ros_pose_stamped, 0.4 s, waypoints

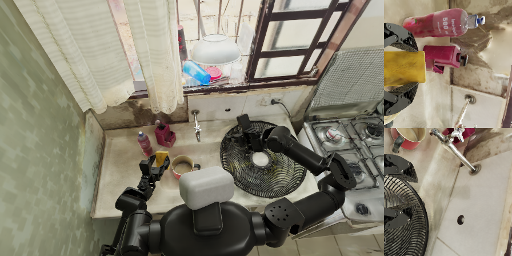R 519 -195 192, 64 28 -71, 41 -91 0, 41. L 461 196 106, 90 -26 -34, -23 -96 13, 63. Camera -116 37 1213, 56 -2 -83, -7 -100 -2
right_pose: {position: {x: 0.5189, y: -0.1955, z: 0.1920}, orientation: {x: -0.905, y: -0.192, z: -0.370, w: 0.078}}
right_gripper: {position: 0.0414}
left_pose: {position: {x: 0.4608, y: 0.1965, z: 0.1058}, orientation: {x: 0.818, y: -0.059, z: 0.560, w: 0.120}}
left_gripper: {position: 0.0634}

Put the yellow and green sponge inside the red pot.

right_pose: {position: {x: 0.5190, y: -0.1956, z: 0.1923}, orientation: {x: -0.905, y: -0.192, z: -0.371, w: 0.078}}
right_gripper: {position: 0.0425}
left_pose: {position: {x: 0.4625, y: 0.0916, z: 0.1049}, orientation: {x: 0.771, y: -0.195, z: 0.581, w: 0.174}}
left_gripper: {position: 0.0586}
